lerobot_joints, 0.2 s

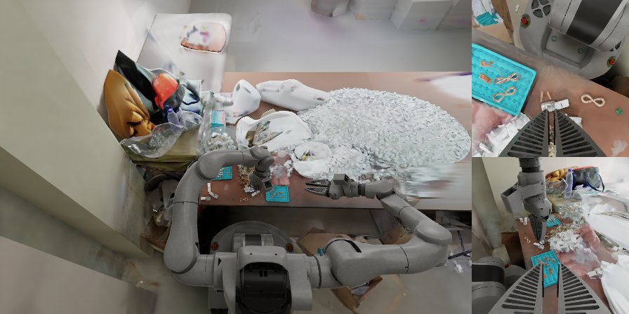R joints 65 -88 -174 -88 63 25 54, 461 -273 173, 32 81 -49, 93 -37 0, 23. L joints -32 3 130 -75 -19 -4 -58, 506 -24 55, 4 5 -100, -39 92 3, 8. Camera -131 50 1296, 57 3 -82, 2 -100 -3
{"right_j1.pos": 64.9, "right_j2.pos": -87.7, "right_j3.pos": -173.6, "right_j4.pos": -88.0, "right_j5.pos": 62.8, "right_j6.pos": 24.6, "right_j7.pos": 54.0, "right_grip.pos": 19, "left_j1.pos": -32.3, "left_j2.pos": 2.6, "left_j3.pos": 130.0, "left_j4.pos": -74.5, "left_j5.pos": -19.4, "left_j6.pos": -4.0, "left_j7.pos": -58.3, "left_grip.pos": 6}

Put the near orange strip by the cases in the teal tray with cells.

{"right_j1.pos": 64.9, "right_j2.pos": -87.7, "right_j3.pos": -173.6, "right_j4.pos": -88.0, "right_j5.pos": 62.8, "right_j6.pos": 24.6, "right_j7.pos": 54.0, "right_grip.pos": 21, "left_j1.pos": -30.3, "left_j2.pos": 1.6, "left_j3.pos": 129.6, "left_j4.pos": -70.6, "left_j5.pos": -18.6, "left_j6.pos": -8.1, "left_j7.pos": -58.3, "left_grip.pos": 7}
